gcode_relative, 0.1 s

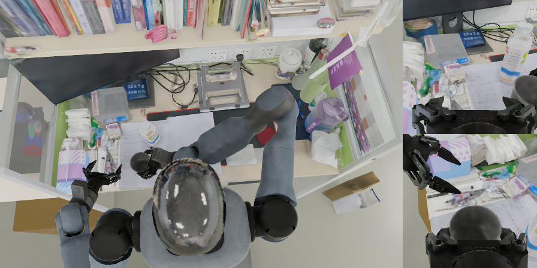R 289 212 78, 22 67 -71, 95 -31 0, 83. L 297 331 105, 77 -22 -60, -25 -97 2, 103. Camera -49 -21 1299, 34 -2 -94, -8 -100 -1

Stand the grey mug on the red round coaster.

T1 G91 G1 X-0.2 Y-0.3 Z5.7 A0.0 B0.0 C0.0 S41.8
T2 G91 G1 X1.8 Y-0.6 Z6.0 A-0.1 B0.0 C-0.4 S103.2
